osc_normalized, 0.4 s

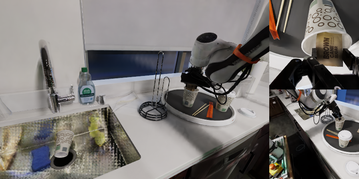R 679 -64 149, 42 -41 -81, 71 70 2, 49. Camera 112 534 421, 85 -34 -40, -34 -94 7

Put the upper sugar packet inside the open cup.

[-0.003, 0.001, -0.007, 0.000, 0.000, 0.000, 0.20]
